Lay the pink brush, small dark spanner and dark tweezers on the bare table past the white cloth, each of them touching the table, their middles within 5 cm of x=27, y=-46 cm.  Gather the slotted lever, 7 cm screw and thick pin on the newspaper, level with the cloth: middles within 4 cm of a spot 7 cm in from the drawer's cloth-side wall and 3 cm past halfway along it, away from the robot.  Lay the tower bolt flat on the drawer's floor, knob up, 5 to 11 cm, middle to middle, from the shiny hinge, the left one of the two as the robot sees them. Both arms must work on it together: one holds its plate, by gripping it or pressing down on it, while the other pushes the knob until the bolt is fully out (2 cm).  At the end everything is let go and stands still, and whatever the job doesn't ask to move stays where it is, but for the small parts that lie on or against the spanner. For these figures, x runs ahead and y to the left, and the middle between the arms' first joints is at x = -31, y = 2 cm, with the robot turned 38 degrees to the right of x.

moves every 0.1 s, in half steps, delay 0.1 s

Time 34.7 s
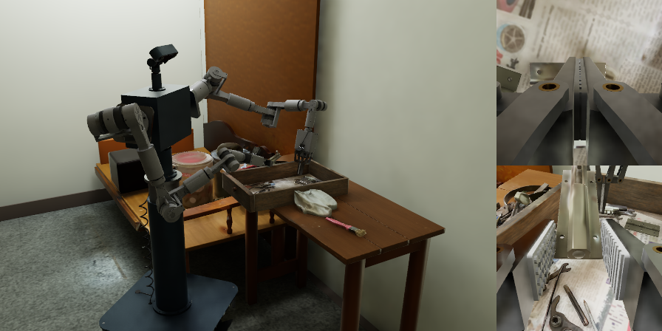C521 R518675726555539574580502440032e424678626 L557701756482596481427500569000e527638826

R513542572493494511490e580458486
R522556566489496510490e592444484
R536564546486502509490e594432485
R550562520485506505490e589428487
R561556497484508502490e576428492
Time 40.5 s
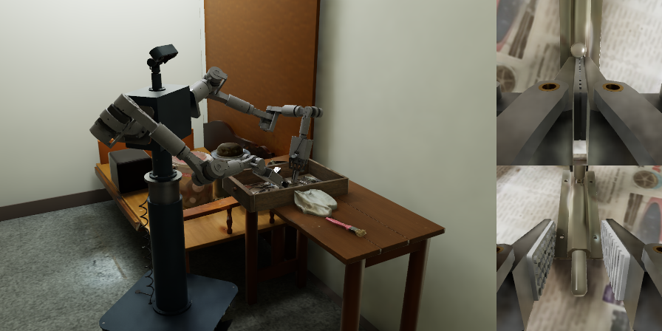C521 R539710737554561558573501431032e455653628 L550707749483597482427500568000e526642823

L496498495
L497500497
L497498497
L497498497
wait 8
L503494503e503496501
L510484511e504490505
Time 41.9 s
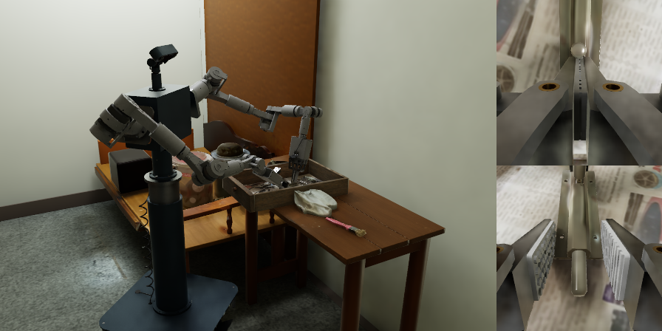C521 R539710738554561558573501432032e455653628 L550707749482597482427499568000e526642823

L510480511e504488505
L506488504e503494503
hold
hold
hold
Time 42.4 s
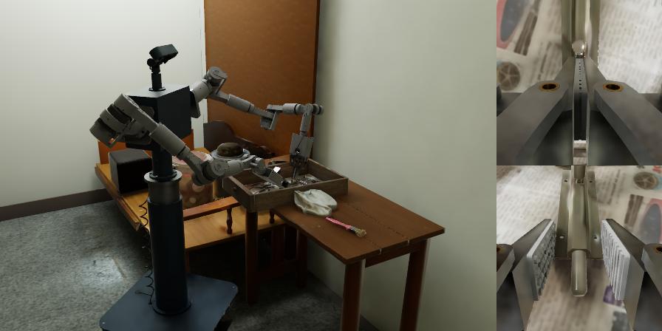C521 R539710738554561558573501431032e455652627 L551704750482597481427500569000e527641823

hold
R500500500500500500514 L500500500500500500527
R500500500500500500512 L500500500500500500527
R500488500500500500511 L500488500500500500523
R500476500500500500506e517478489 L500476500500500500506
R501470502e521472488 L502472499
R501476497 L502476499
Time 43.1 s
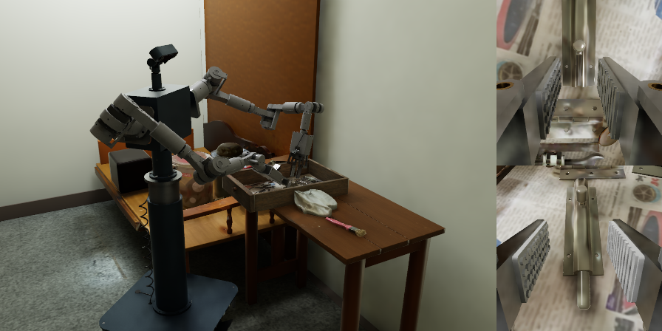C521 R539705738554560559573502431041e457650627 L551700750482597482427499569025e527640823

R502490499 L502488499
R502500499
hold
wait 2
R502490493e505492492
R504466471499502504500e524472466
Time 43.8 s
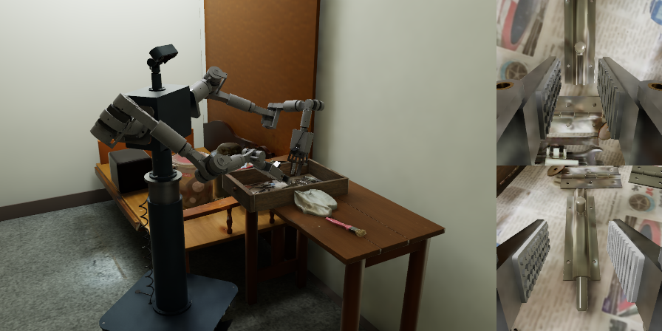C521 R539702737554561558573502431041e461643620 L551699750482597481427500569025e528639823

R507440442496504508500e543440436
R500418413493504511500e554406410
R484410385488504515500e556374390
R466410355483510519500e544346382
R444420329478516521500e523330381
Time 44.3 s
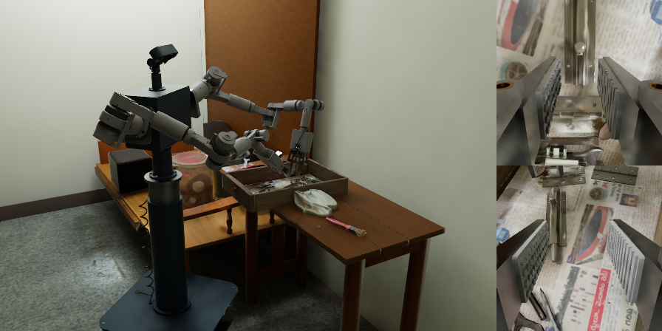C521 R533683713547572551567508427041e469621602 L551699750482597481427500569025e528639823

R428432309471520521500e499328387
R421440305470522522500e479338401
R421448324475524518500e466362419
R436460359479522512500e463396439
R461476416488514507500e475440467
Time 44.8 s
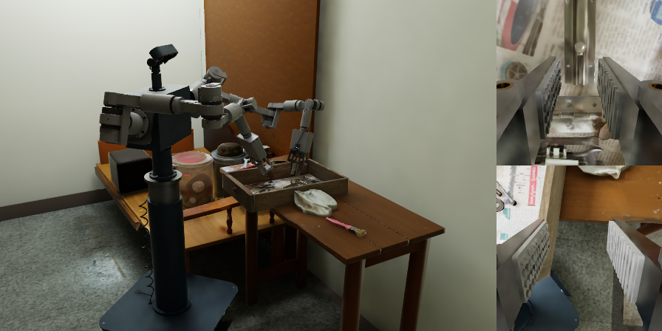C521 R512669666538590522549501413041e467585579 L551699750482597481427500569025e528639823

R486490469496506501500e489478487
R500498494
hold
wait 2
L495502493501508497500e501500496
L482504479500528489500e503500486
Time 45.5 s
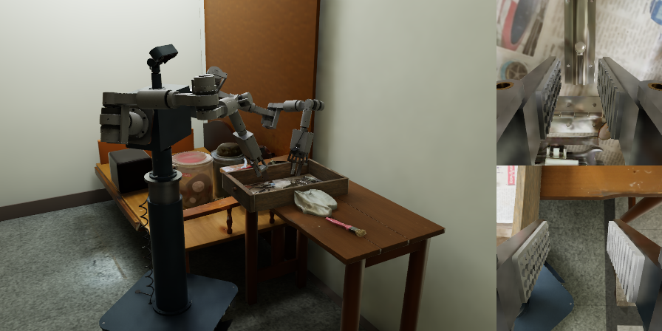C521 R510668662538590520547500412041e465579575 L551699749482597482429500570025e528639822

L463504462499552481500e506500476
L445506450501574474500e510498464
L431506440502590470500e513496455
L418508438502600470500e513496448
L409508442502606470500e511494447
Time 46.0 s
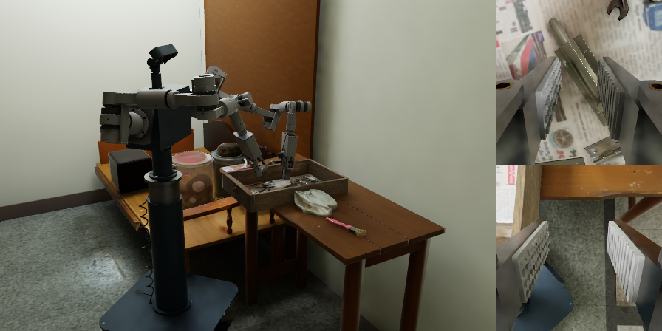C521 R510668662538590520547500412041e465579575 L535700736497600491497509600025e531638813

L404506452500604472500e509494450
L406506464499596475500e509494454
L416506475501582478500e506494459
L433504486503562484500e504494464
L461502493501536491500e503496480
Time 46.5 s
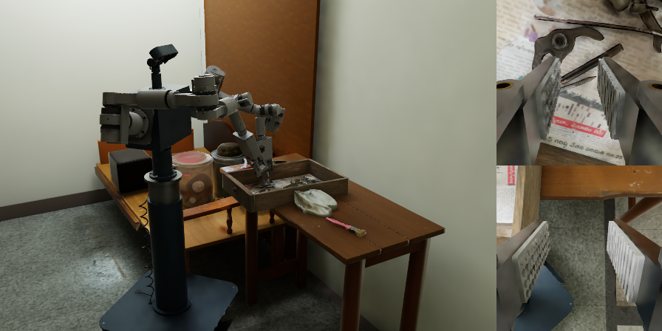C521 R510668662538590520547500412041e465579575 L512702727510599488573501568025e533637802

L486500497499514498500e501500496
hold
hold
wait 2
L499520498e494510502
L501556497e486528509
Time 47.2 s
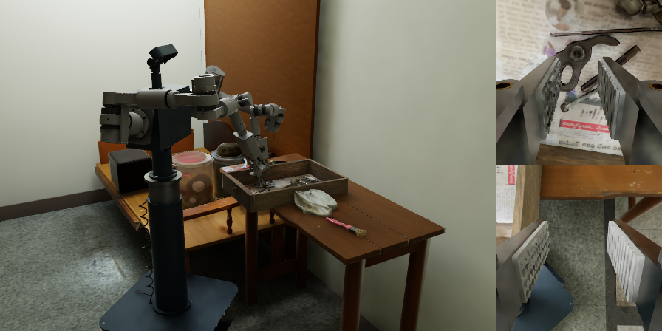C521 R510668662538590520547500412041e465579575 L511703726511598486577500564025e532637800

L498564501e483530512
L495532504e491516505
L499506503
hold
hold
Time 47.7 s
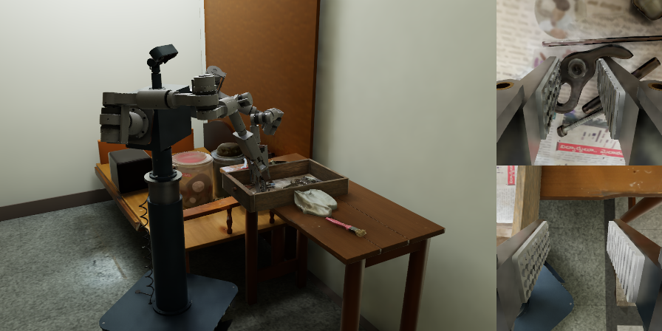C521 R510668662538590520547500412041e465579575 L511711726511599487577500563025e531641802

hold
L498500501500500500495
L500500500500500500495
L500502500500500500495
L500500500500500500491
L498500501500500500495
L498500501500500500491
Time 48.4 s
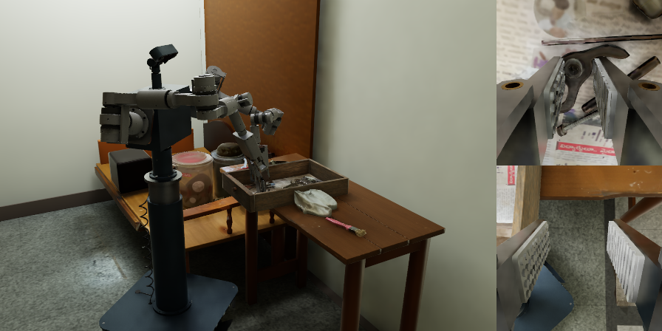C521 R510668662538590520547500412041e465579575 L511711726511598486578500563015e531641802

L500500500500500500493
L500500500500500500495
L500500500500500500495
L501500502500500500495
L500500500500500500495
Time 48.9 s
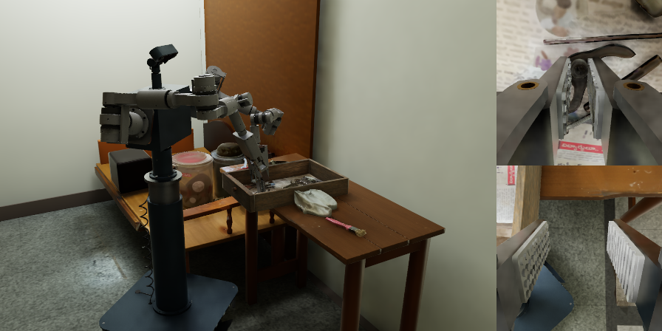C521 R510668662538590520547500412041e465579575 L511711725511598486578500563011e531641802

L500500500500500500506
hold
hold
hold
L503488501e504494499
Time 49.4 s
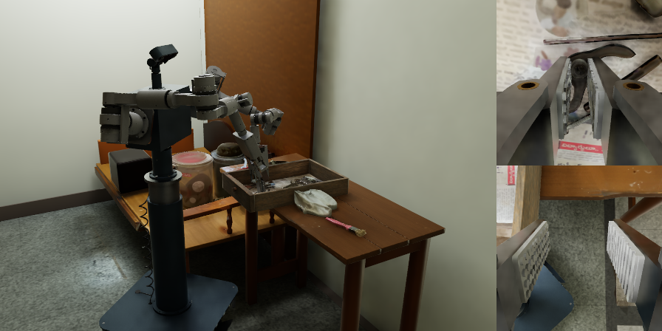C521 R510668662538590520547500412041e465579575 L511711725511598486578500563011e531640802

L506466504e510482498
L508460504e511480500
L506478500e506490500
L504496499
hold
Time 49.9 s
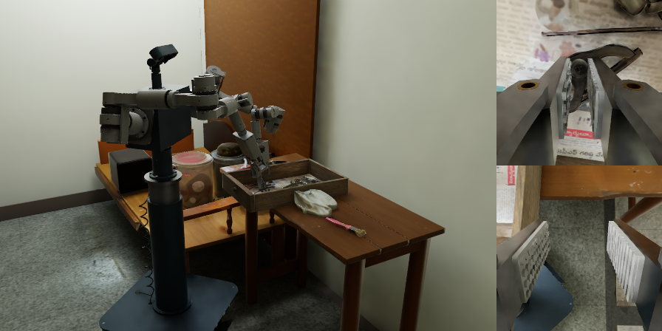C521 R510668662538590520547500412041e465579575 L512706727511599487577500563011e531639802

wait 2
L517496489497498499500e497506499
L562492467494490496500e487526494
L608494457494478494500e476546487
L628506472497472497500e467558486
L618524504501470504500e462562488
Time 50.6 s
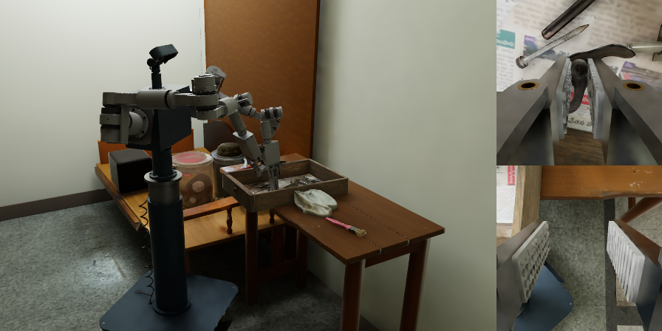C521 R510668662538590520547500412041e465579575 L534705720517597486568499573011e528645800

L586534526503472509500e466554493
L543530525503482509500e477534496
L514514510501494504500e490512497
hold
hold
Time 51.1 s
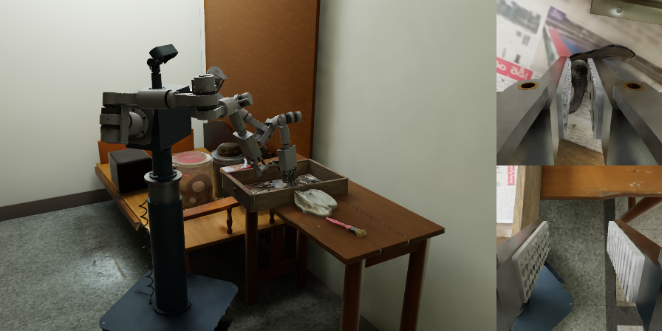C521 R510668662538590520547500412041e465579575 L546710725514599490558500582011e523654799

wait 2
L500500500500500500514
L500500500500500500507
L500486500
L500476500
L499472498
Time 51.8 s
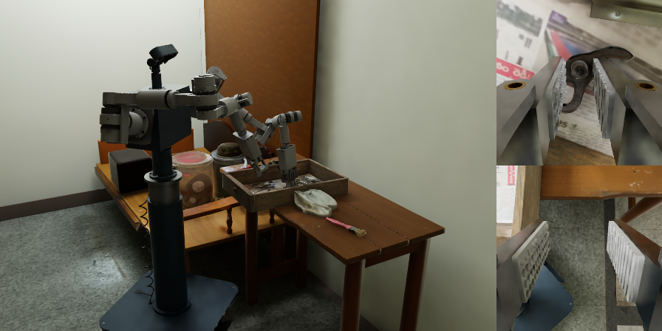C521 R510668662538590520547500412041e465579575 L545708725514599490558500581018e523653799

L502472499
L502480499
L502492499
hold
hold
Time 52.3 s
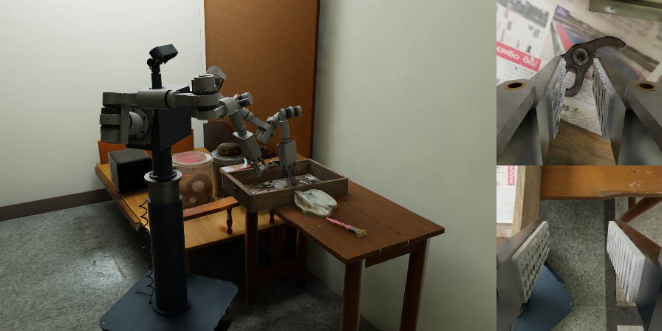C521 R510668662538590520547500412041e465579575 L545704725514599490558500581018e525651798

hold
L493498498500506500500e502498499
L479496495502522499500e504494501
L459492494505542496500e507490502
L441490496507558495500e510486503
L423492500509572497500e512482504
L412496511512582498500e513480506
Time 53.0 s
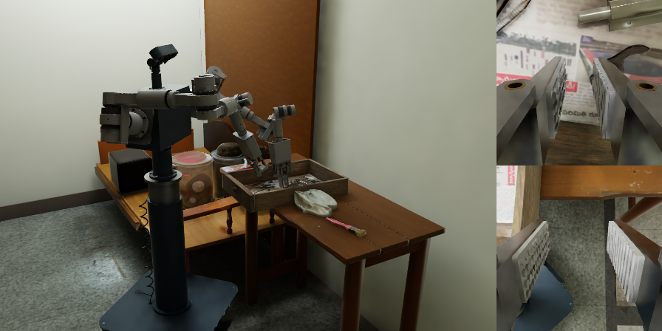C521 R510668662538590520547500412041e465579575 L532702723511599489588495547018e526648799

L404500524513586500500e514478508
L403504537513586500500e512478509
L409506548513584502500e511480507
L415506552514576503500e510482505
L431506551512562504500e510484503
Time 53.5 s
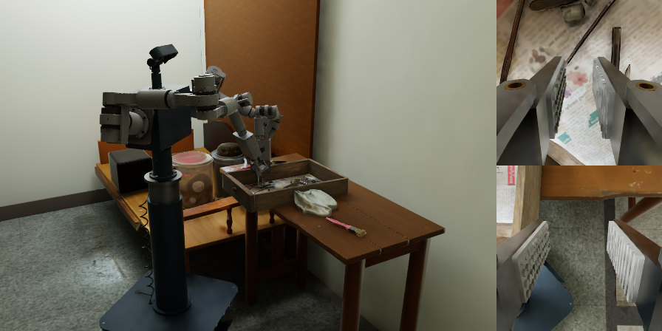C521 R510668662538590520547500412041e465579575 L506703734503600496594496467018e529643800

L450504544510546505500e506488504
L472502527507526502500e503492501
L491502510502510499500e503498501
hold
hold
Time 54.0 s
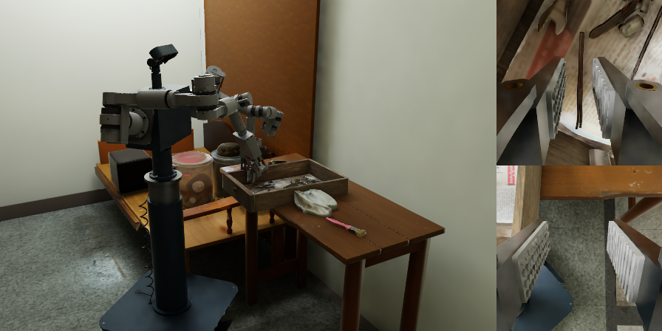C521 R510668662538590520547500412041e465579575 L498703740500600500584500446018e530642801

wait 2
L501520497e496508506
L501556496e484524514
L500562500e483528517
L498530505e491514510
L497506503
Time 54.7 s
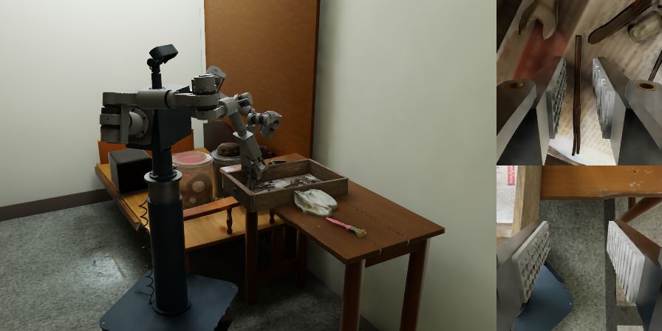C521 R510668662538590520547500412041e465579575 L499712739500600500584500446018e528645803

hold
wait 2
L500500500501500502495
L500500500501500502495
L500500500500500500495
L500502500500500500495
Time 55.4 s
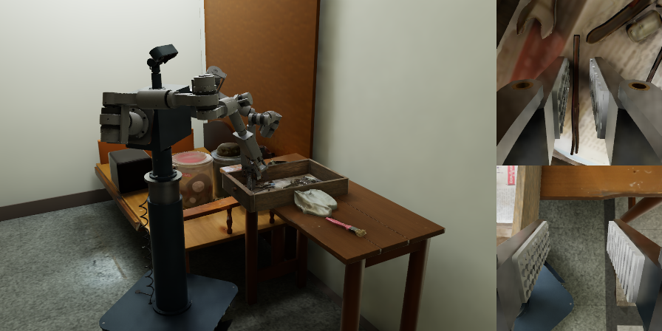C521 R510668662538590520547500412041e465579575 L499712739500600500584500446014e528645803

L500502500500500500495
L498500501500500500495
L498500501500500500495
L500502500500500500495
hold
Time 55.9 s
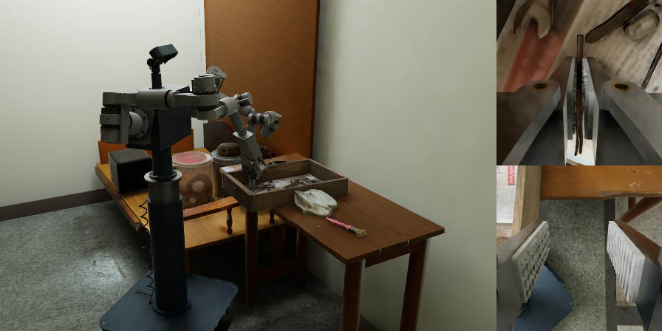C521 R510668662538590520547500412041e465579575 L499712739500600500584500446004e528645803

hold
hold
L498500501500500500509
hold
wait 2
L502494499e502496499
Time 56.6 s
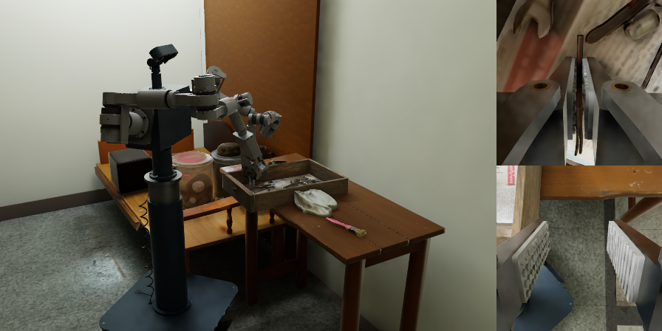C521 R510668662538590520547500412041e465579575 L499712739501600500584500446004e528645803

L504480501e507490495
L504476501e507490495
L503488497e503494497
hold
hold
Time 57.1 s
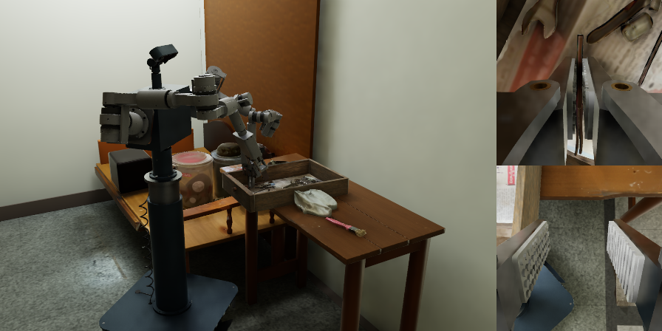C521 R510668662538590520547500412041e465579575 L499710739500600501584500446004e530642800

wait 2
L516486475497492497500e505492485
L554450410486474492500e518470451
L587404347476458492500e529444415
L593368322469452492500e530426400
L573364339471458496500e520426408
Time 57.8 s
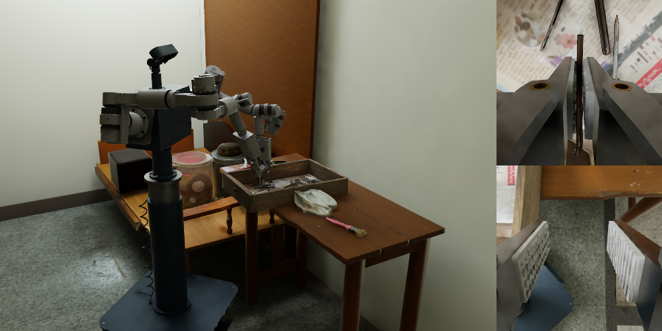C521 R510668662538590520547500412041e465579575 L515692712507599487596489474004e533635790

L539404396478474499500e510448441
L513460459491490499500e503478478
L502492493
hold
hold
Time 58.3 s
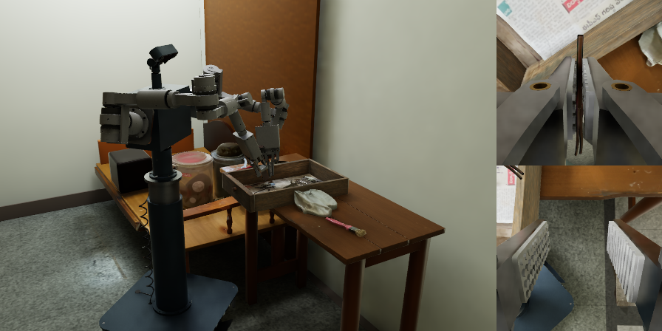C521 R510668662538590520547500412041e465579575 L520679698510597478598487486004e535627778

hold
L502502493498498501500e499502498
L508506476497492503500e497502492
L517510453493484505500e495504481
L527514433489478506500e492506473
L536520419488472509500e488506466
L549528412488466509500e485508459
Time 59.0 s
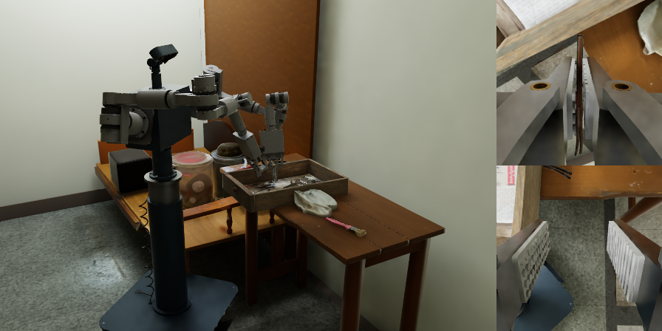C521 R510668662538590520547500412041e465579575 L526683684509596472600492504004e533628773

L558532407488462507500e481508454
L566538406487460505500e480508450
L574544411486460503500e477508449
L580548422485458501500e475508449
L582550434487460500500e473508448
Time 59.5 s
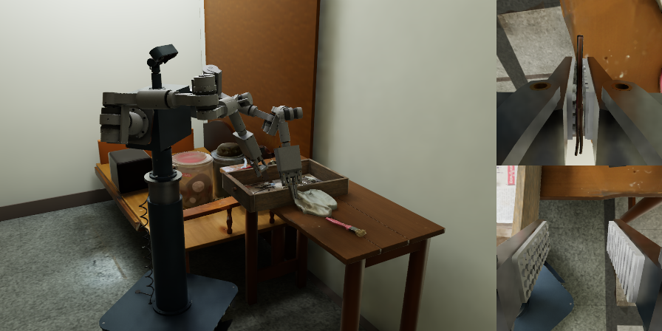C521 R510668662538590520547500412041e465579575 L547694659518591464590499544004e527630760

L583550446490462497500e470506447
L579548459492464495500e469504450
L574546471492470495500e472504457
L568540482494472494500e474504463
L556534490495476493500e475502467
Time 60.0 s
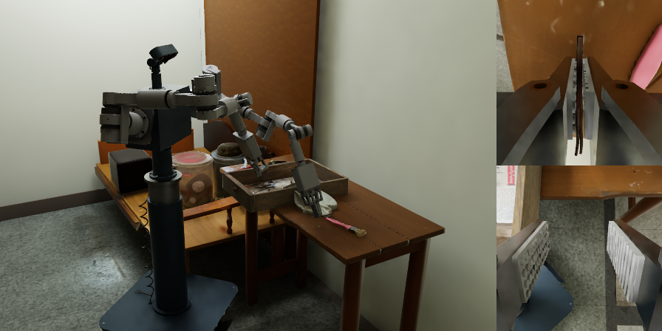C521 R510668662538590520547500412041e465579575 L569706649535587465571500571004e521631749

L545526494496482495500e480504475
L532518499497488497500e485502482
L517510500497494497500e494502494
L506502500e497500497
hold
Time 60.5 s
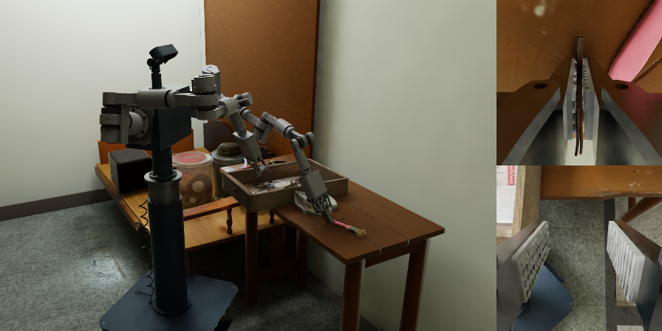C521 R510668662538590520547500412041e465579575 L576710648541584466564500577004e517632744

hold
hold
hold
L500500500500500500517
L500500500500500500517
L500488500500500500513
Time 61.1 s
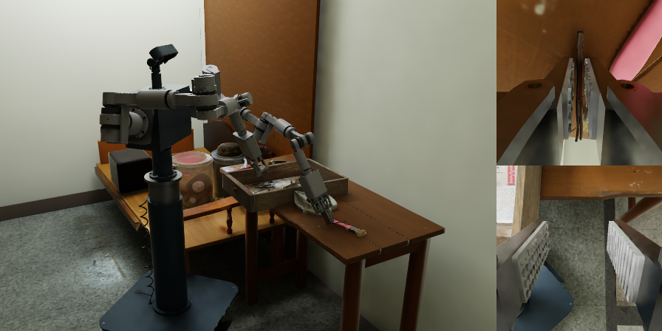C521 R510668662538590520547500412041e465579575 L576710648541584466564500577017e517631744

L500476500
L502472499
L502470499
L502480499
L502492499
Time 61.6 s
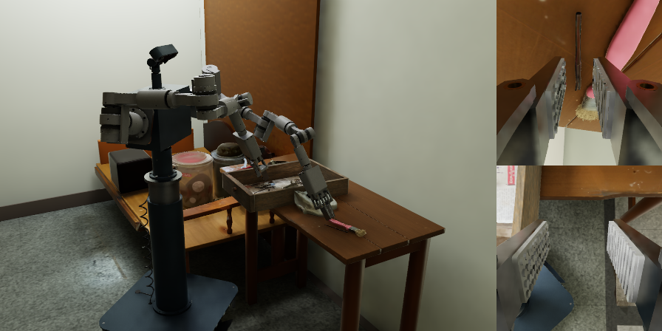C521 R510668662538590520547500412041e465579575 L576704648542584466564500577019e519630745

hold
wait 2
L497498503501498502500e502498499
L489492510498494507500e510496509
L482484521494488513500e520498527
L475478537494484517500e530498540
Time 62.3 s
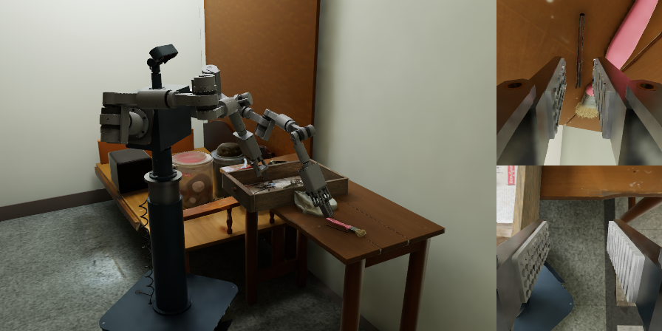C521 R510668662538590520547500412041e465579575 L574702650539586466560505580019e522629749

L465474551495480521500e533494550
L460470566496478523500e536494559
L454466578497476522500e537492567
L451466592501476521500e535490572
L450468603505478519500e532490576
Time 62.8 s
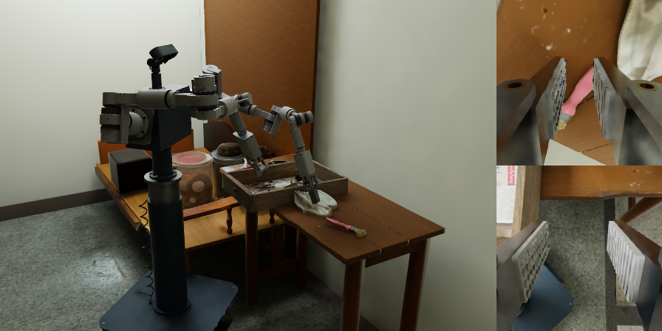C521 R510668662538590520547500412041e465579575 L561694670526592471538518591019e530627765

L451472610506476517500e527490575
L453474611507478512500e525490574
L459478604507482508500e518490566
L467484591508486505500e514492555
L477488570508490504500e508494540
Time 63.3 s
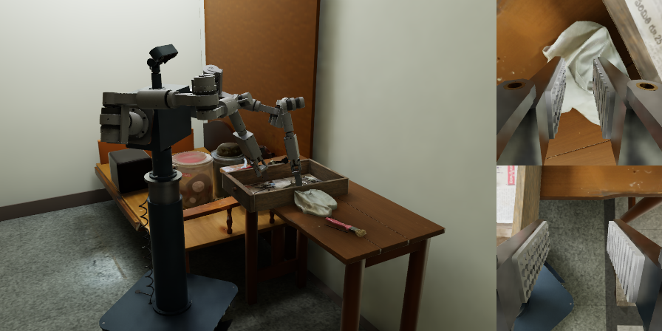C521 R510668662538590520547500412041e465579575 L548687698520596482517514597019e536625781

L487492541503494501500e504496524
L495498515e502498510
hold
hold
hold
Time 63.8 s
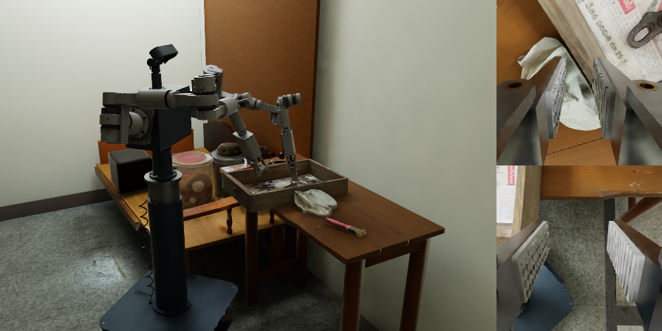C521 R510668662538590520547500412041e465579575 L546687704519597484514513598019e537626788

hold
L488506509501498502500e499504503
L459524534505496507500e496516518
L427544567507492512500e493528539
L400554594510490516500e491538557
L384556615513490519500e485542563
L380550620513490519500e482540568
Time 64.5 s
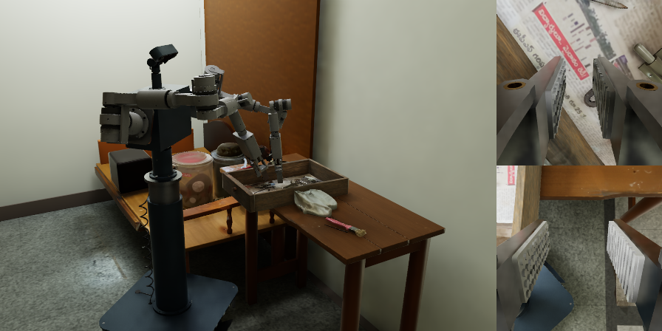C521 R510668662538590520547500412041e465579575 L525697723509599492505508600019e535631796

L389538617512490515500e480534563
L413526595510492511500e482526551
L447516560507496508500e489516529
L480506522e496506512
L497500503
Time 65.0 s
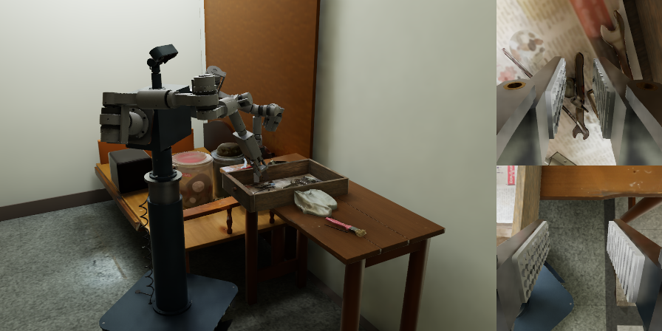C521 R510668662538590520547500412041e465579575 L505704743499600501499499600019e531638808

hold
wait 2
L501520497e494510502
L500558494e484528508
L497566497500498500500e482530509
L495534504e491516505
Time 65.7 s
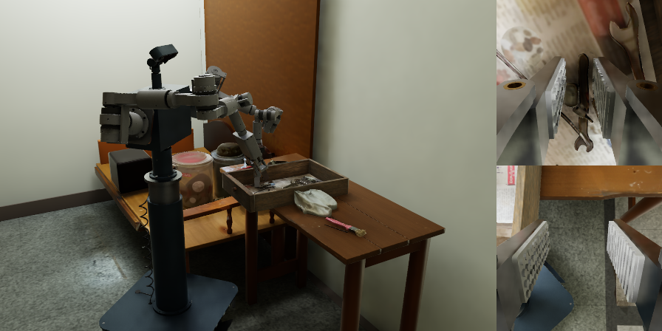C521 R510668662538590520547500412041e465579575 L506712743500600500498500600019e530640809

L498508505
hold
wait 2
L498502501500500500495
L498502501500500500495
L500502500500500500495
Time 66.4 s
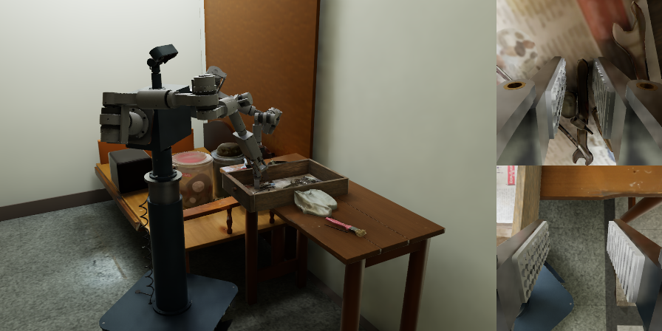C521 R510668662538590520547500412041e465579575 L506712743500600500498500600017e529642809

L498500501500500500495
L499498503502500499495
L498498501502500499495
L498496501500500500495
L500498500500500500495
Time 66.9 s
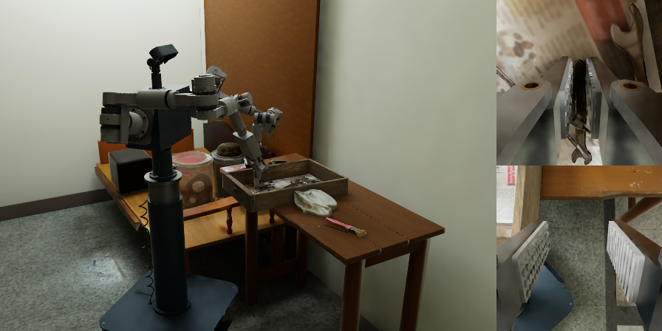C521 R510668662538590520547500412041e465579575 L506712743500600501498499600008e529642809

L500500500500500500495
L500500500500500500495
L500500500500500500495
L500500500500500500509
hold
hold
